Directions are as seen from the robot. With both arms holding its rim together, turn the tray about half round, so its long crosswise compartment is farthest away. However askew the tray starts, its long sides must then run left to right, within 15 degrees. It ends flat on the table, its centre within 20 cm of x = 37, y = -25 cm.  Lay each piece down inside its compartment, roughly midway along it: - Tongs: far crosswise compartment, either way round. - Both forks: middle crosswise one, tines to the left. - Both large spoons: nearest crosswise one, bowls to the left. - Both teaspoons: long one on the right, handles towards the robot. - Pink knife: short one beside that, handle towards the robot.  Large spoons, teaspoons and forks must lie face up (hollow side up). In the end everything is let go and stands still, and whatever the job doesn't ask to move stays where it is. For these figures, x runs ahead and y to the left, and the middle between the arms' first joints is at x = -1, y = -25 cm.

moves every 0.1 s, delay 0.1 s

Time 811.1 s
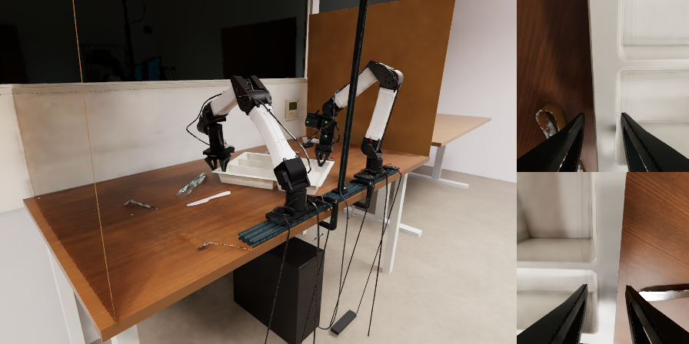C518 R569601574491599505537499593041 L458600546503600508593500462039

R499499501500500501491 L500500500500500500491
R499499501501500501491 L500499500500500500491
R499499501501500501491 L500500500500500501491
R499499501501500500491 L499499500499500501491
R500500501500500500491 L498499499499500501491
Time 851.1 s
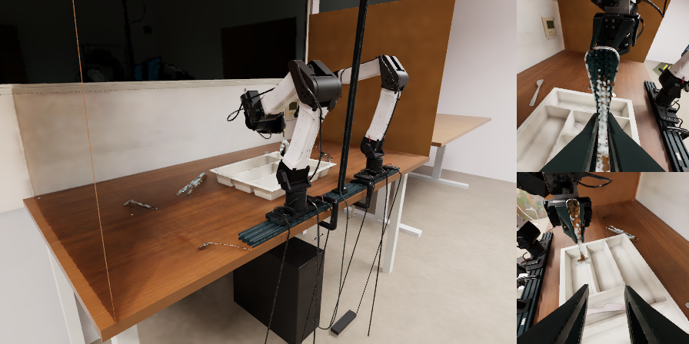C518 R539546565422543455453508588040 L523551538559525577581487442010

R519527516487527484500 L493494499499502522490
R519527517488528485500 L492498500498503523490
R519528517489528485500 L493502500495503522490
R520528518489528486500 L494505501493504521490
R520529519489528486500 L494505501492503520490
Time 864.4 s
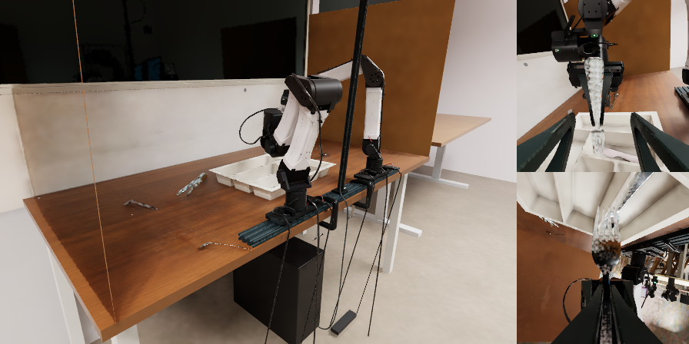C518 R528561541457559431590522463009 L528551534544494590588524459061

R498496501 L495501512500494499500
R498498501 L495501510500495500500
L495503510499495500500
L496502511500496500500
L497502512500496500500
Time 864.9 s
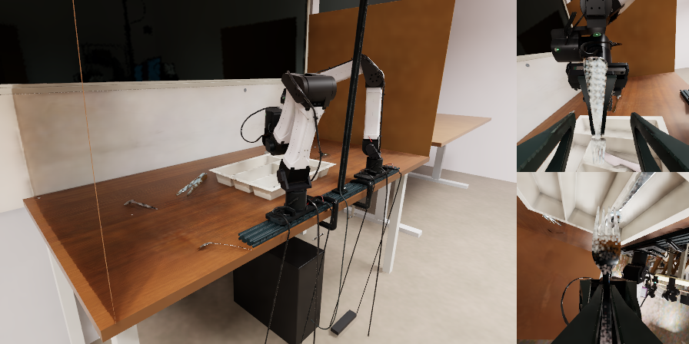C518 R527560541456558432590524463009 L529550538542493590589524461061

L497503512500496500500
L496501509500496501500
L495502506500496501500
L495503504500496501500
L495503504500497501500
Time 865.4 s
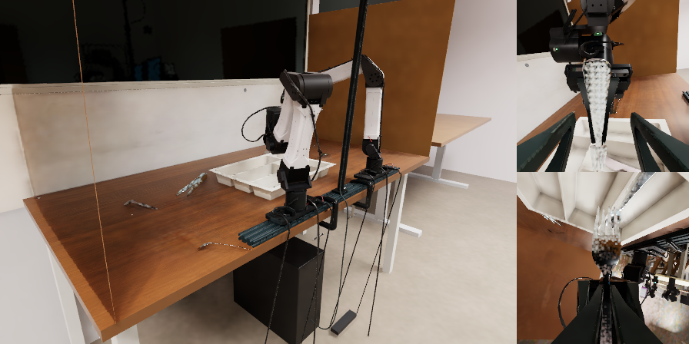C518 R527560541456558432590524463009 L529550540542493591589523461061

L495503504500497501500
L495503503500497501500
L496502503500497501500
L497501502
L498501501
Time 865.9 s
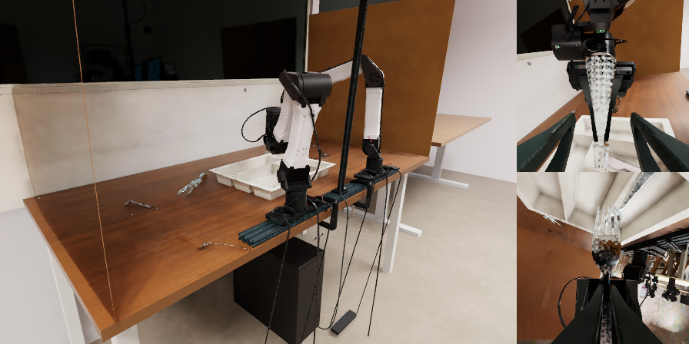C518 R527560541456558432590524463009 L529551541540494592590523463061

hold
hold
hold
L501500500500500500460
L501500500500500500460
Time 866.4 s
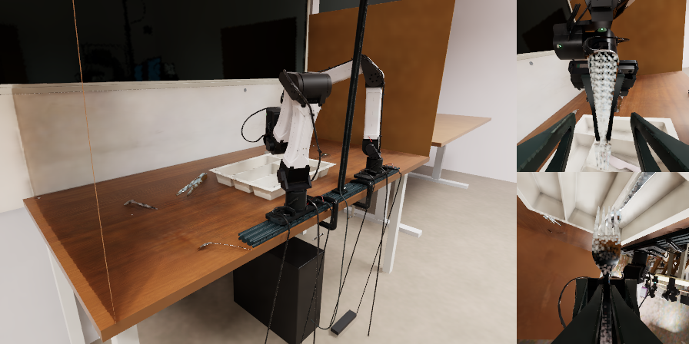C518 R527560541456558432590524463009 L528551541539494592590524464050

L501500500500500500460
L500500499500500500478
L500500499500500500488
L500500499500500500488
L500500499500500500488
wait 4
R501500500500500500532
R501500500500500500532
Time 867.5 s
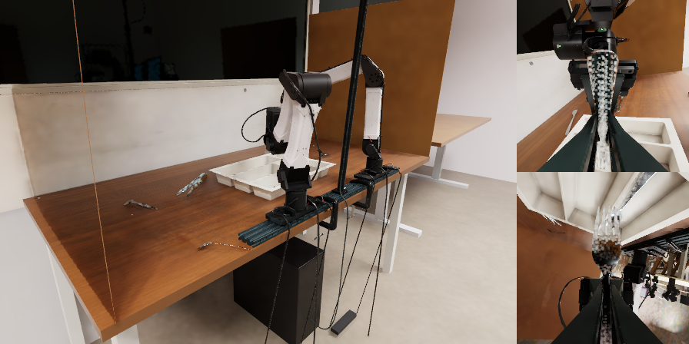C518 R527560541456558432590524463014 L528551541539494592590524464012

R501500500500500500521
hold
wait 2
R505495506
R509489513
R514483524501500500500 L495505492496500501490
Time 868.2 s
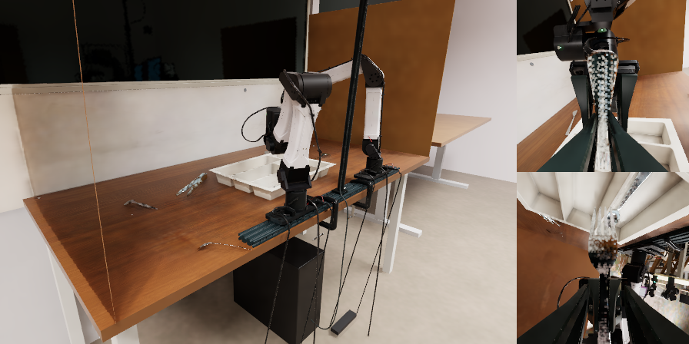C518 R528559541458559431590522463039 L528551541539494592590524464012

R515480533503501502500 L489509484492501503490
R509487526503500503500 L491504485495501504490
R511496528506500501500 L496503491494503507490
R516503532508502496500 L498508498490504508490
R513505528508502497500 L497499501495503509490
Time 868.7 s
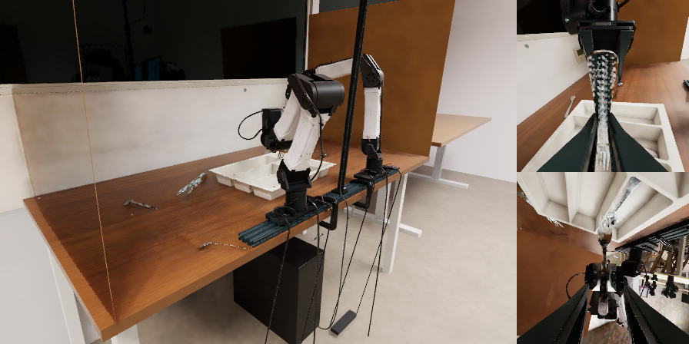C518 R534553551457561433590520461039 L525557537538509592590518461012

R513510529510503495500 L494490504498503512490
R516515529511504492500 L492496505493503512490
R520518534512506489500 L490499506489503514490
R521519536513506487500 L488498507489503516490
R522520537513507486500 L485499509488502518490
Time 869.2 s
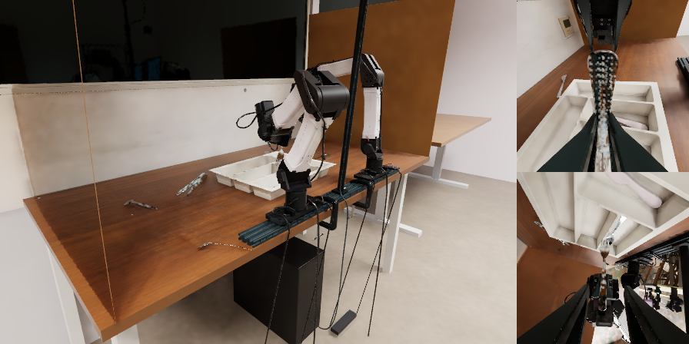C518 R540556562459571443589518458039 L524561537539532586587516454012

R522520537513507486500 L482503510487502518490
R524520537513507486500 L482506511486502518490
R524520537513507486500 L482508511485502518490
R525520538513507485500 L483509511484502517490
R525520538513507485500 L484509511483503517490
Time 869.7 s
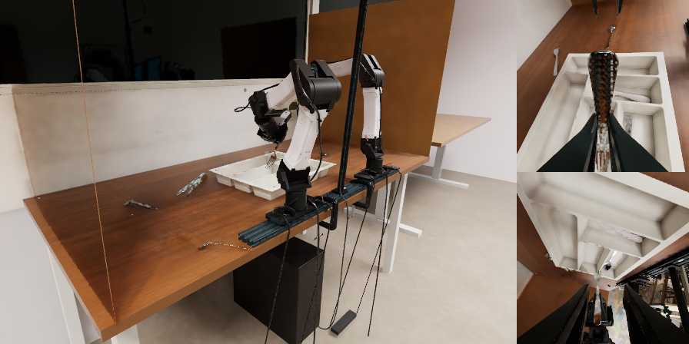C518 R547562575466584459587512452039 L518565538533560573583517448012

R525519538513508485500 L484510511482502516490
R525519539513508485500 L483511511482502516490
R525519539513509485500 L483512510482502516490
R526519539513510485500 L483513509481502515490
R527518539513510484500 L483513509481501515490
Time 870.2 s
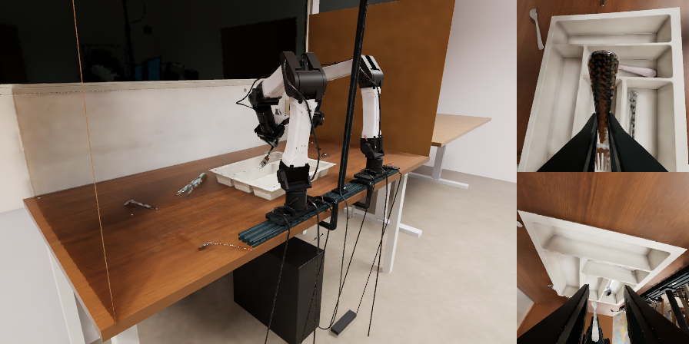C518 R555569589476594475585507447039 L514570539523584550579514440012

R528519538513510484500 L483513509480501515490
R528520538513510484500 L483514509480501515490
R529519537512510484500 L483514509480501514490
R532520535511511483500 L483515509480501514490
R532520535511511483500 L483515508480501514490
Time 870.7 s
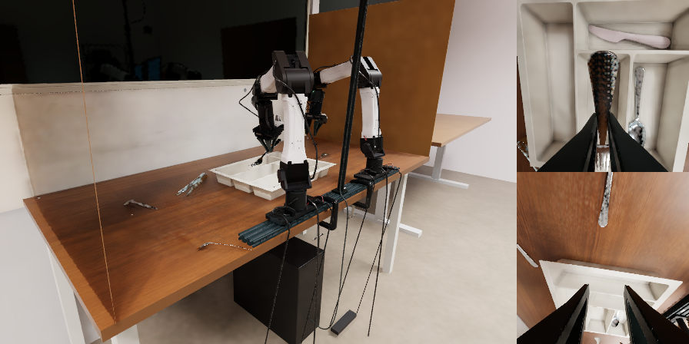C518 R562574603488599492580505440039 L509576541509597522575508435012

R532520535512511483500 L483517508480501515490
R533520534512511483500 L483519508479500515490
R532519530510510483500 L486529507484500512490
R532519524508510484500 L489539507489499509490
R529518521507509486500 L492542503491499507490
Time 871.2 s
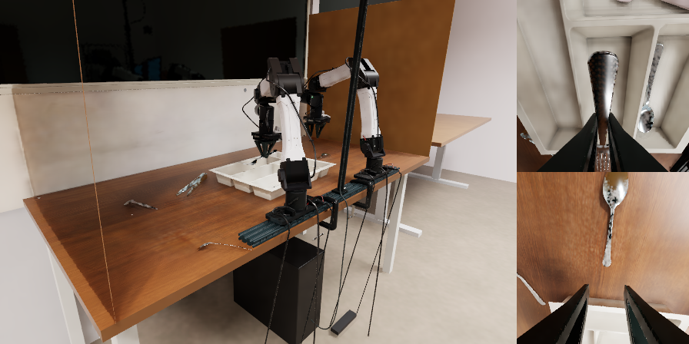C518 R569579616502600508575504434039 L504584543494600496572501431012

R525514514505508488500 L496533501493499505490
R525515513504507488500 L499532496494499503490
R524515513504507489500 L501531496496499502490
R524515514504507489500 L502532495496499501490
R523514511504507489500 L503530493495499500490
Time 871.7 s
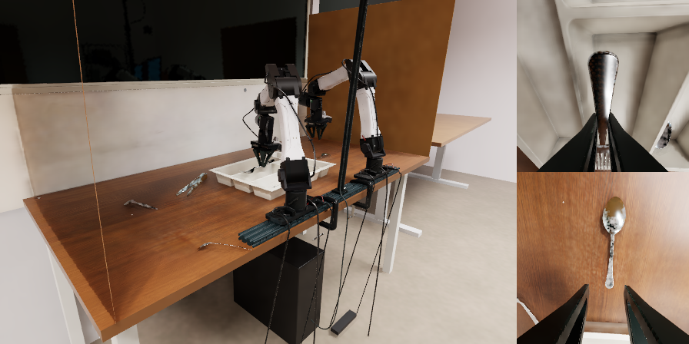C518 R573582624511598516571503430039 L502593545489599494573503431012

R521512509503506490500 L503526494495499500490
R518510505502506492500 L503523495496499500490
R517508502501505494500 L503522495496499500490
R515507501500505495500 L503521494495499500490
R514508499500504495500 L503521494495499500490
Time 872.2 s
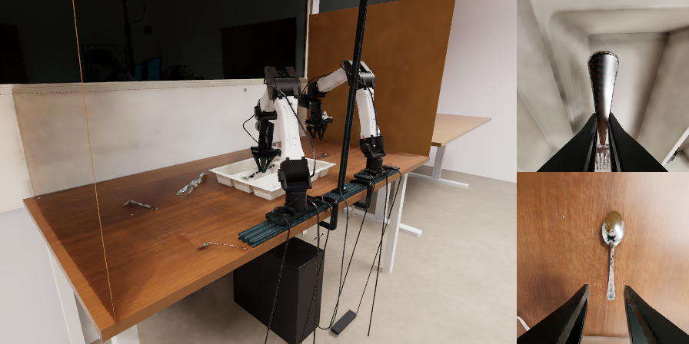C518 R576584627516597519570503428039 L502599545489599493573503431012

R514508499500504495500 L503522494496499500490
R513508498500504495500 L503520494496499500490
R511506499500503496500 L503517493496499500490
R507504500500502497500 L503514494496499500490
R504502500 L503513494496499500490
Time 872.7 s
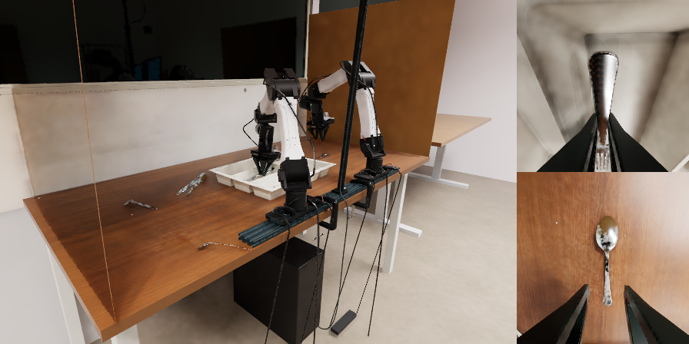C518 R578585626520596519568500426039 L502602545489599493573503431012

R502502500 L503512495496499500490
L502512495496499500490
L502510495497499500490
L501506497
L501502499
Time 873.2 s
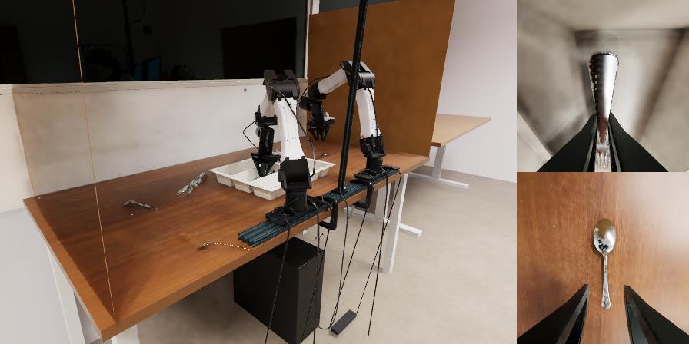C518 R579585626521596519567499426039 L503604543489599489573501432012

hold
hold
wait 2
R499515500 L500501500500501500514
R500530501 L500500500500500500510
R502541499498498499500 L500500500500500500507
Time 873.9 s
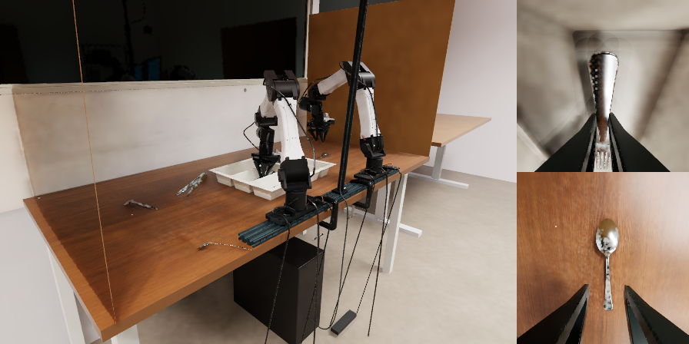C518 R579588627520596520567501426039 L503605544489599489573501432018

R503532498497498499500
R503530499
R502531503
R502526500
R503519497498498499500 L500494500
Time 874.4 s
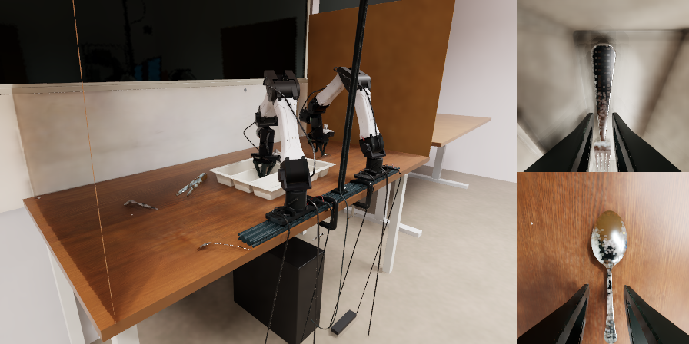C518 R580603628521596520567501425039 L503605544489599489573501432022

R500510499 L500487501
R499507501 L499473503
R500507500 L498460509
R500505500 L496459516505500501500
R500502500 L498459516507500501500
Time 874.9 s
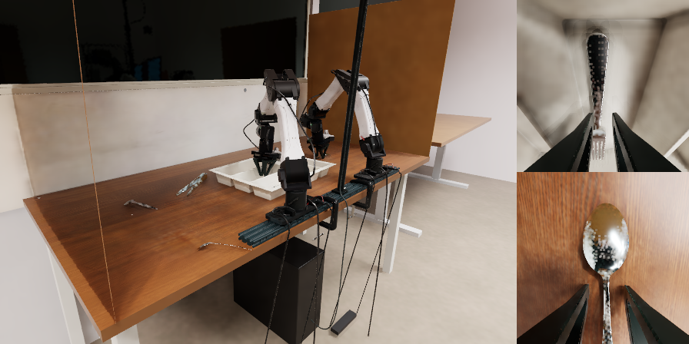C518 R581608628521596519567500426039 L503601542490598484573496432022

L499459511507500501500
L500459510507500501500
L499464511508500501500
L499466511508500501500
L500468509507500501500
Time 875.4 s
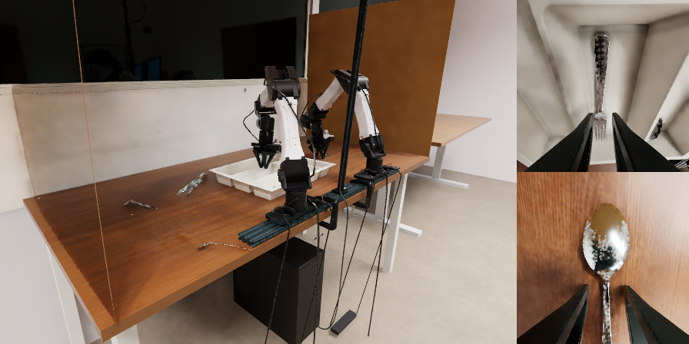C518 R581608628521596519567500426039 L503593543490598484573496432022

L500468509507500501500
L500468510508500501500
L500468509508500501500
L500469508507500501500
L500469508507500501500
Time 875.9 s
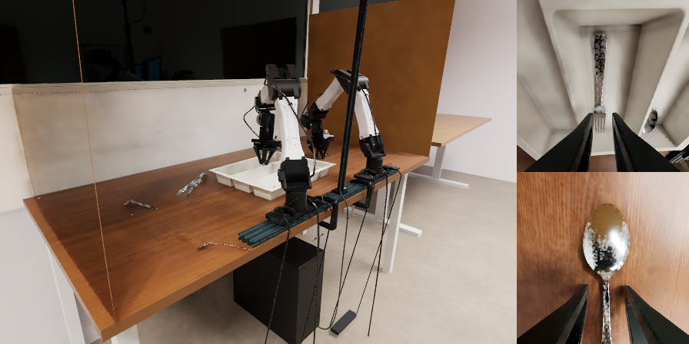C518 R581608628521596519568500426039 L504589543490598483573496432022

L499471509508499501500
L499474509508499502500
L499476508507499501500
L499477507507500501500
L499478507507500501500
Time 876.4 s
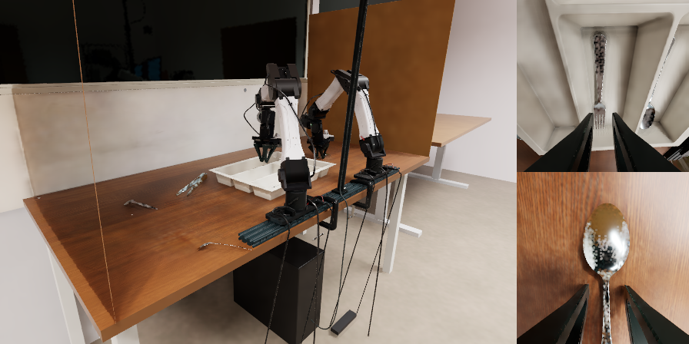C518 R581608628521596519568500426039 L504587543490598484573496432022

L499479507507500501500
L499481507506499501500
L499488504504500501500
L500497501
hold
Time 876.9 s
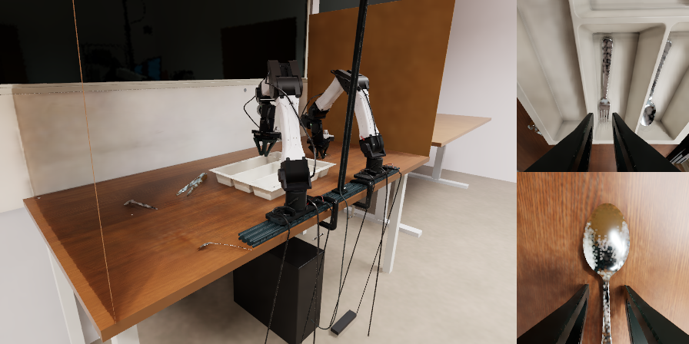C518 R581608628521596519568500426039 L503581545489599490573502432022

L500502499
L500502499
L500502499
L500502499
L500502498
L501502498
L501502498
L501502498
L500502498
L500502498
L500501498
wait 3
R499501500499500500461 L500501500499500500540
R499501500499500500461 L500501500499500500540
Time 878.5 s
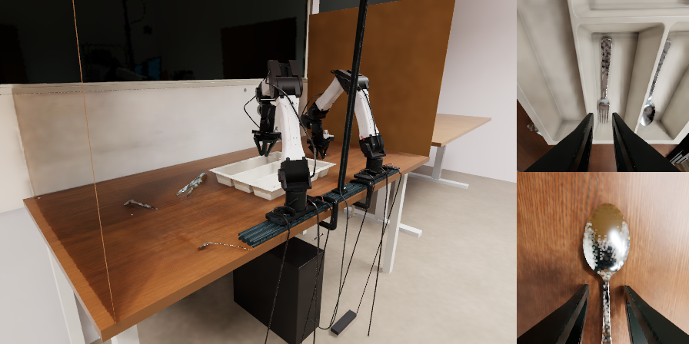C518 R581608628521596519568500426027 L504581545489599490573501432032

R500501498499499500485 L500501500500500500519
R500501498498499500494
R500501497498499500494
R500501498498500500494
R500486497 L503497497506500496500
R500471497 L506492494513499493500
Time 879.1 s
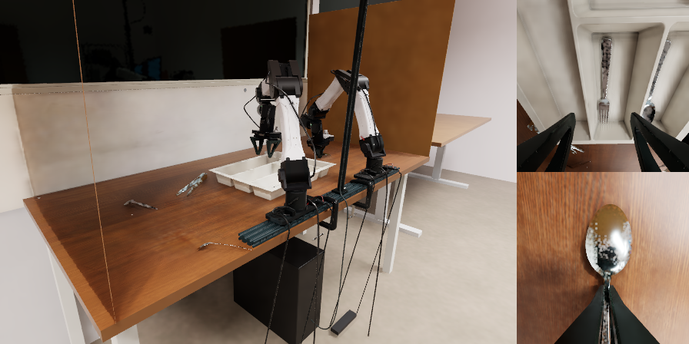C518 R581608628521596519568500426007 L504582544489599490573501432061

R497470502 L505489496513499493500
R489457507504499506494 L505485498515500492500
R485446504504498508494 L505489499515500491500
R483437501503498510494 L506491495515500490500
R482450506505498509494 L505491497511500492500
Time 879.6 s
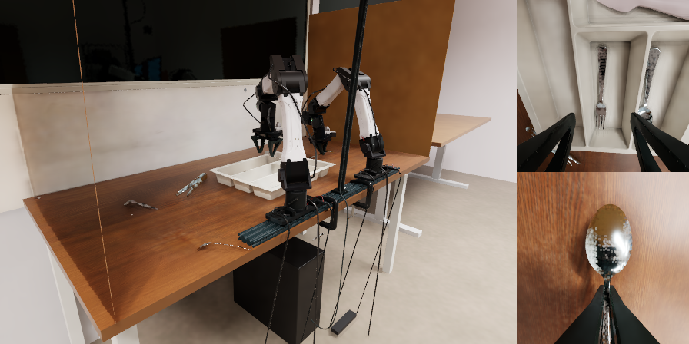C518 R583600623524596511568491427007 L506579542495600506574508433061

R478458496502496511494 L505490498511501491500
R476462483497495512494 L506491499513501491500
R470458475495493515494 L506490497515501490500
R470462487499495515494 L506490499512501492500
R469466483498494516494 L507489499513501491500
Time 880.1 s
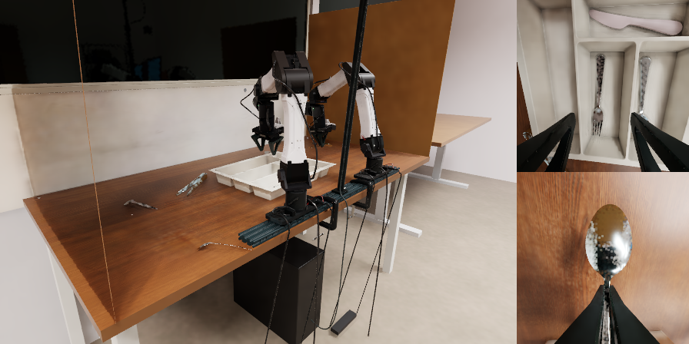C518 R579590617516599504570491429007 L507576539503598521575512435061

R469470475495493516495 L507490499515501490500
R468470471494493516495 L507490496515501490500
R465470468493493518494 L508487497517501490500
R465470466491493519494 L509486497518501489500
R467472467492493518495 L509487497516501489500
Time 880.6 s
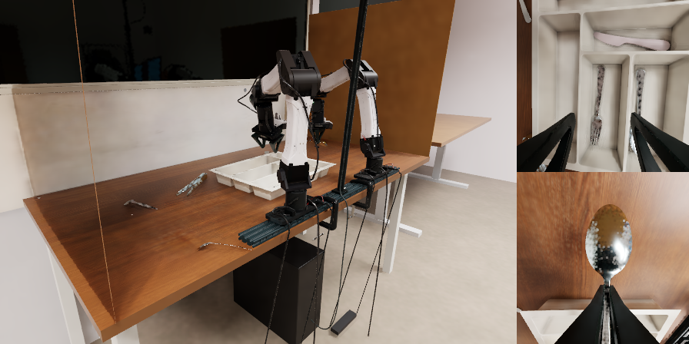C518 R571585607503600493575493435007 L509573537511591539576517438061

R466472465491492519494 L510487497516502489500
R466472462490492519495 L510487497517502488500
R469473462490492518494 L510487496516502489500
R469473461490493518495 L510486496517503489500
R469473458489492518495 L511485497518503489500
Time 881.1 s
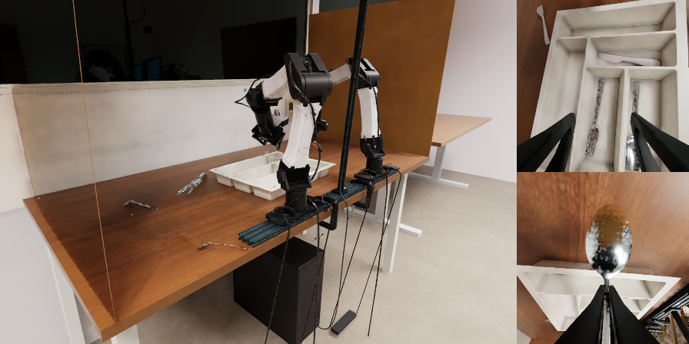C518 R561580595488597479581497441007 L511569534520580557579521442061

R472475458489493517494 L510486496517503489500
R473476456487493517494 L511485496517503489500
R473475455486493517495 L511485495518502488500
R474475457487493517494 L510486495516502488500
R473473455487493518495 L511486494515502487500
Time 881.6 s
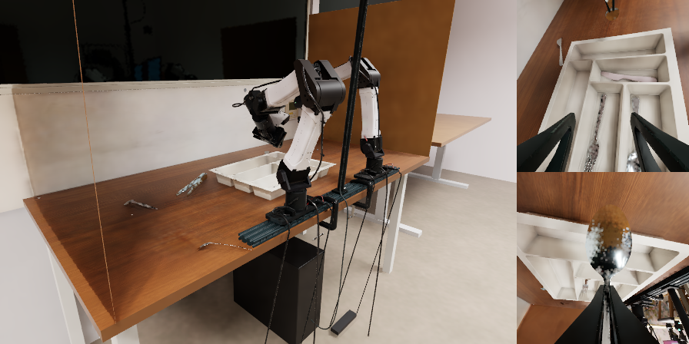C518 R551576581476590464585502448007 L513565532527563573581527447061

R473472454486492518495 L511485495516502487500
R475472456487493517495 L511486494515502487500
R474472456486493518495 L511486493515503486500
R473472455486493519495 L510486492516503486500
R475472457486494518494 L510488492514503487500
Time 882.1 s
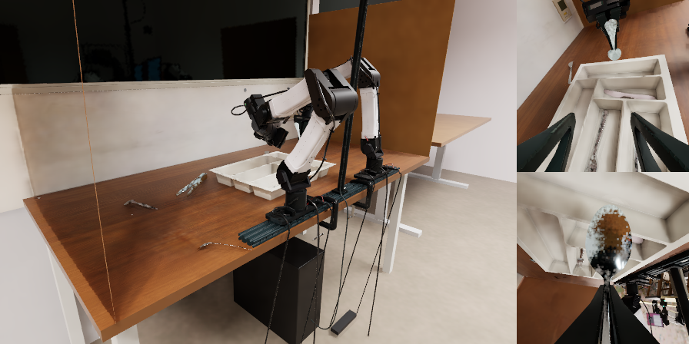C518 R543572567468579448589507455007 L515561530532542585583530454061

R476470455485494517495 L512488491513503486500
R476468455484494517495 L511488491513503486500
R478469457484495516495 L510490490510503486500
R479468455483495516494 L509493491508503485500
R479467454482494516495 L507494492508503486500
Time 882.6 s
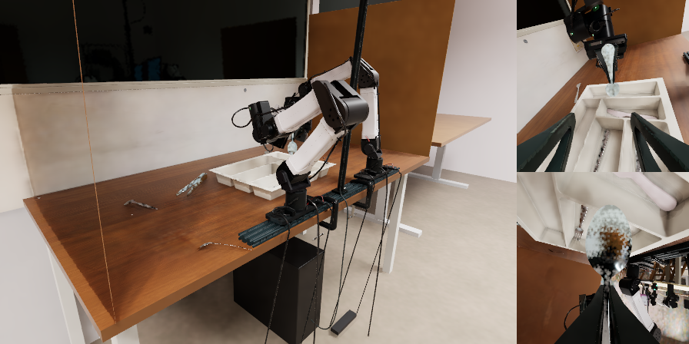C518 R533568553460565435591517462007 L518556528536518592586533460061

R481466456482494514495 L506496492505502487500
R490470468486496510495 L506498493504502486500
R497475479489498506495 L505495494506502488500
R500479487492499504495 L510496507505502487500
R500479489494499504495 L513500519502502486500
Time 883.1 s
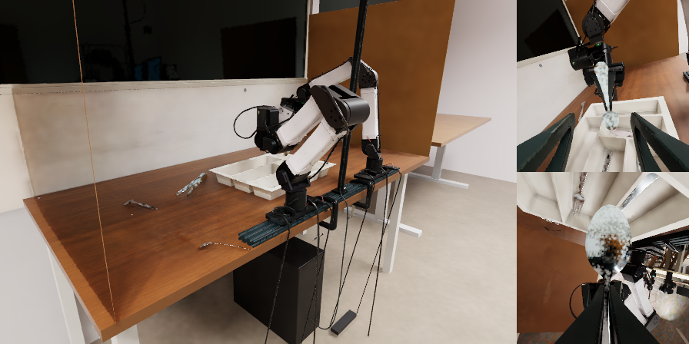C518 R527565544457552426590522463007 L521550526539498592586535464061

R500480490495499504495 L509504520498500487500
R500481490496499504495 L502505521496496490500
R500483491497499504495 L501500521498495494500
R500488494498499503495 L501497522500496497500
R500494498 L498493522501495499500
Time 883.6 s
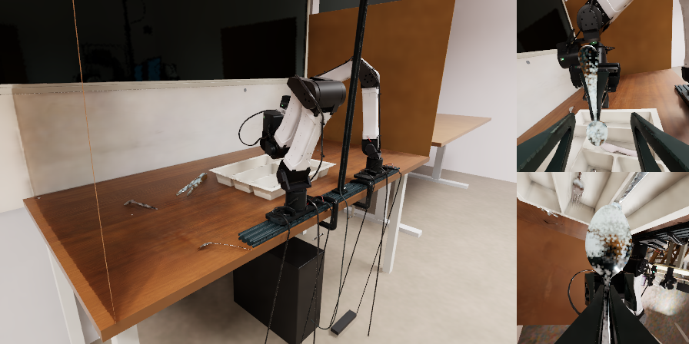C518 R527561541456548424590523463007 L527553532542495590588523460061

L496489520503496500500
L495488515503496501500
L495490513503497501500
L497490513503498501500
L498491514502498501500
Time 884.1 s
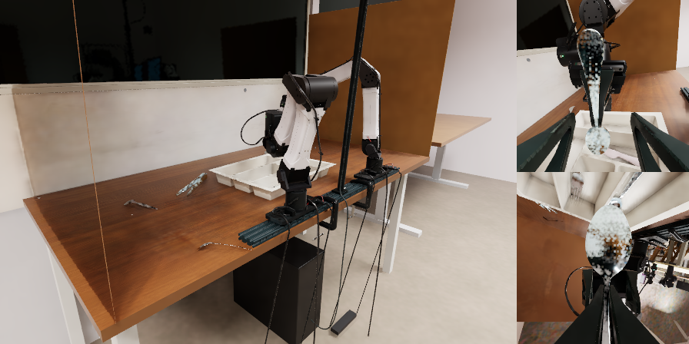C518 R527560541456547423590523463007 L528553537540496591590522462061

L499489515503498501500
L499489515503498501500
L497492512503498501500
L496491509503498502500
L496490508503499502500
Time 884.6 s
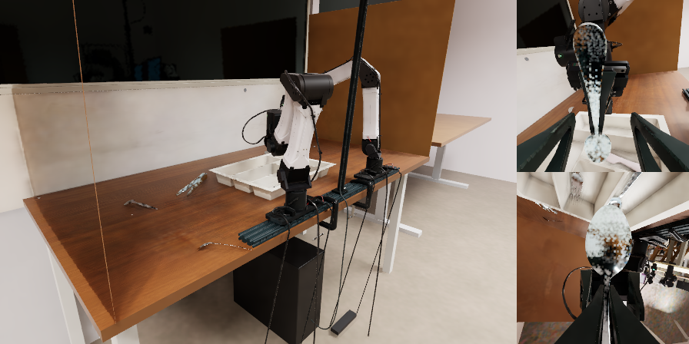C518 R527560541456547423590523463007 L529553539540496592590521462061

L497490507503499502500
L497491507503499501500
L497492506503499501500
L498494505
L499495503
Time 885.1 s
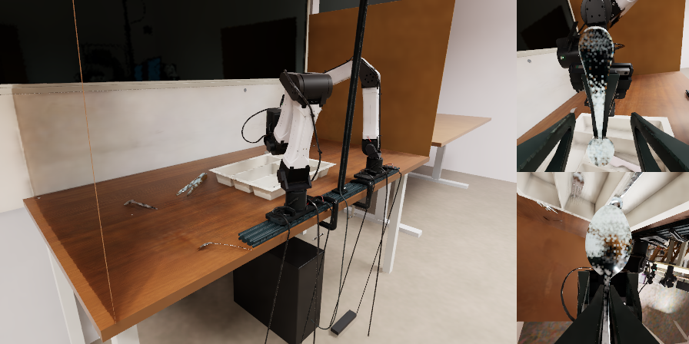C518 R527559541456547423590523463007 L529552541539495592590522463061

L499497502
hold
hold
hold
hold
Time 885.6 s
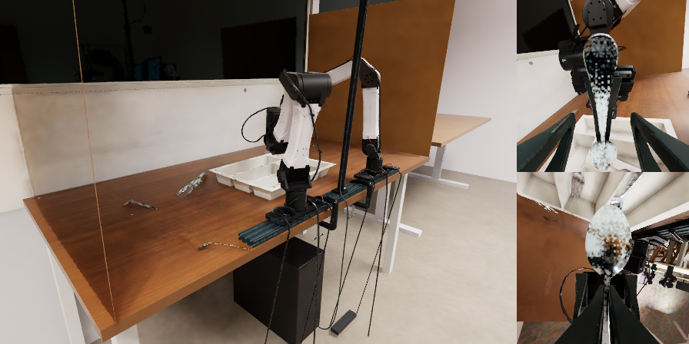C518 R527559541456547424590524463007 L528551541539494592590523464061

L500499500500500500460
L500500500500500500460
L500500500500500500460
L500500499500500500477
L500500499500500500491
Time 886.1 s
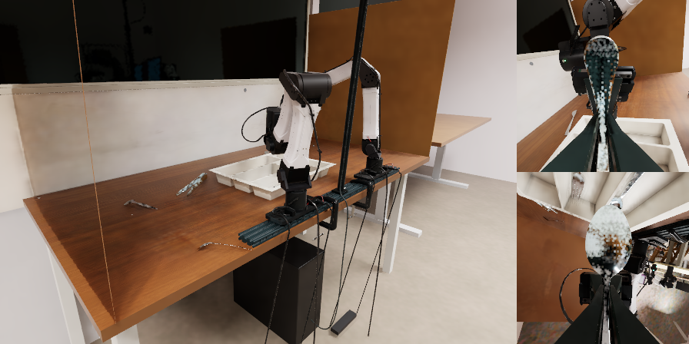C518 R527560541456547424590524463007 L528551541539493592590523464009

L500500499500500500491
L500500499500500500491
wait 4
R500500500500500500528
R500500500500500500528
R500500500500500500518
hold
hold
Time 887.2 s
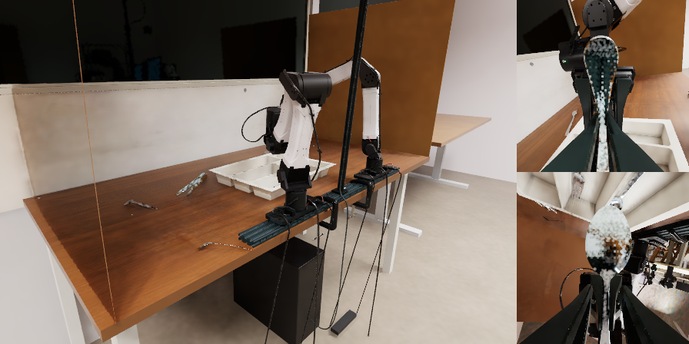C518 R527559541456547424590524463032 L528551541539493592590524464009

hold
R504496507
R509491515
R511487527 L497505490495500502491
R511488535503500503500 L493509479492500504491
R504496540509500502500 L495504480492501508491
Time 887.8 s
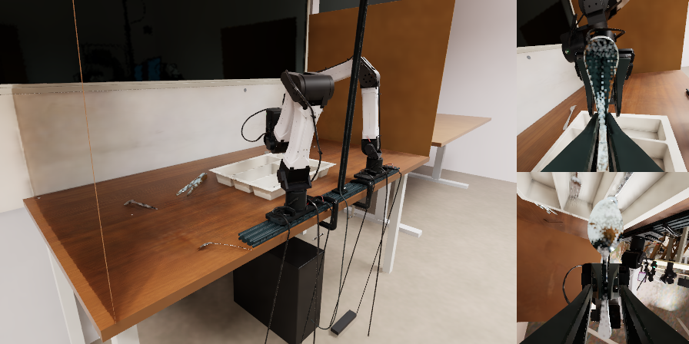C518 R531555546457548423590519461032 L528553540538499593591521463009

R499503541514499501500 L501506485491503510491
R495512538517500497500 L504506492489504511491
R495519535518501494500 L501496497492504514491
R494522533517502491500 L500494498492503516491
R494522534517503490500 L499497498490503517491
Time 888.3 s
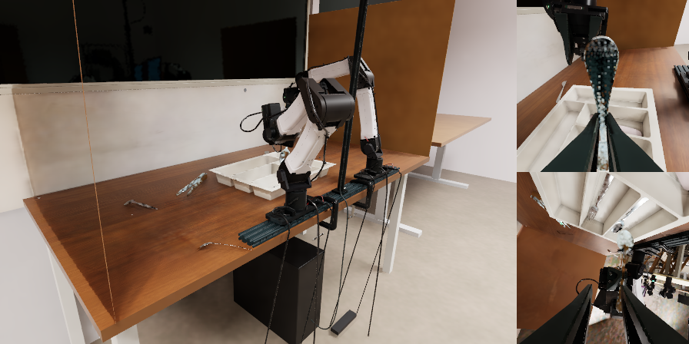C518 R530555561457560433590525464032 L528560533539525589589516457009

R493523535517504489500 L497499499488502517491
R493523536517505488500 L497499500488503518491
R493523536517506488500 L497502500487503518491
R493523536517506488500 L496505501485502517491
R494523536517506488500 L496507501484502517491
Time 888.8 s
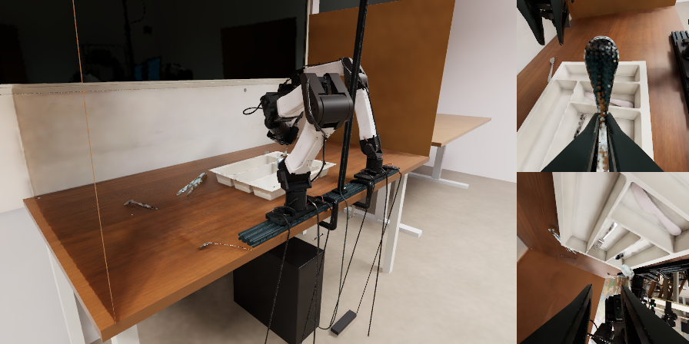C518 R526560573461576449591525467032 L528563529536554577584517449009

R493523537517506488500 L495507501483501517491
R494523537517507488500 L495509500483501516491
R494522537517507488500 L494509500482500516491
R494522536518507488500 L494510500481500515491
R493522536518506488500 L494510500481500515491
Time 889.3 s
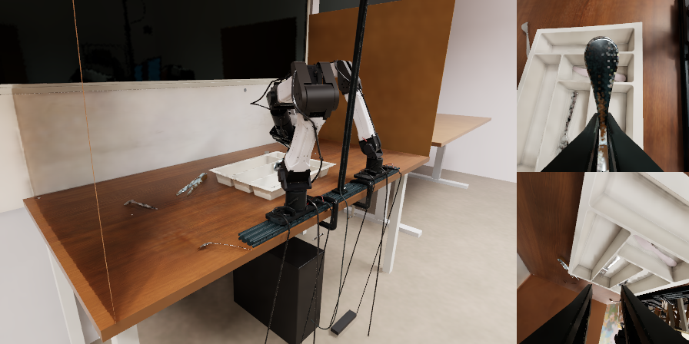C518 R522566587467589469592522467032 L529568526526579555579515441009

R493522535518506488500 L494511500481500515491
R493522535518506488500 L494511500481500515491
R493521535518506488500 L494510500481500514491
R493520535518506489500 L495511499481499514491
R493520535519506489500 L495511499481498514491
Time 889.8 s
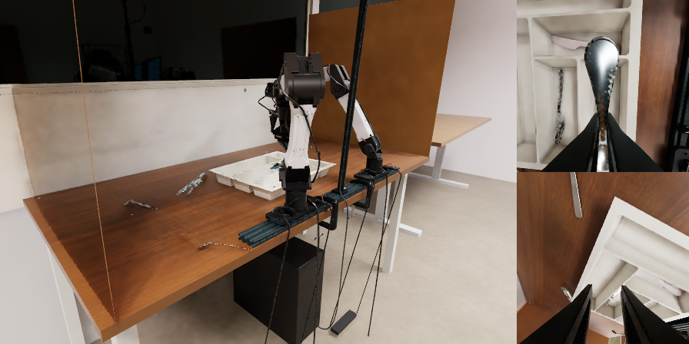C518 R519571600475596489592520467032 L528574523512595527574510434009

R493520535519506489500 L496511499481498514491
R493520536519506488500 L495514500481498514491
R493520536519507488500 L496516500480498514491
R496519533518506489500 L496527501485498511491
R498516529516506490500 L497536503491498509491
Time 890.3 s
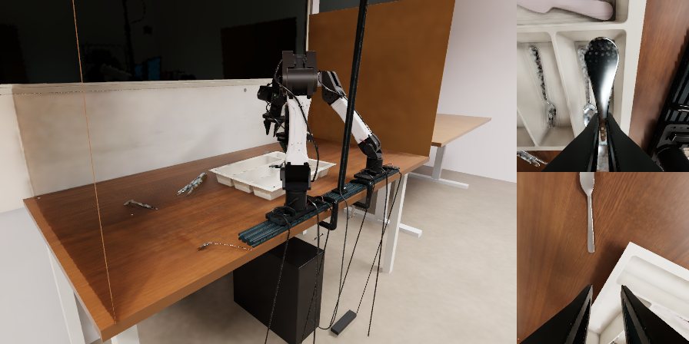C518 R514577613485598511593517467032 L528580521496600498572501431009

R498513526515506492500 L497540500493498507491
R498510519511505494500 L498534494492499505491
R498511519511505493500 L499532492493499503491
R496512520511504493500 L500530495497499502491
R498514519511504492500 L500531494496499502491
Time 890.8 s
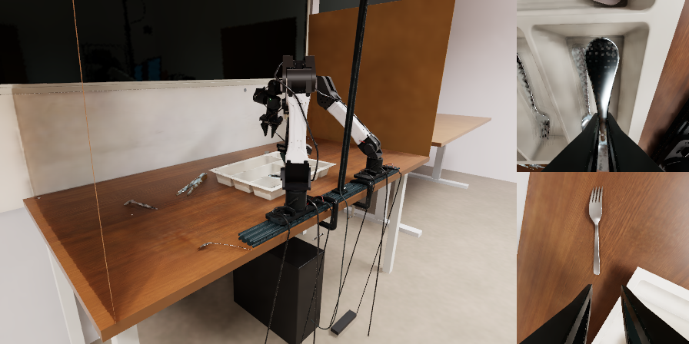C518 R512579621491596525592517466032 L528591523491599493573502431009

R500514515510504492500 L500528492495499502491
R500512514509504493500 L500523493496499502491
R500511513509504494500 L500518493496499502491
R500510512508504494500 L500516493496500502491
R500511512508504494500 L501516494496500501491
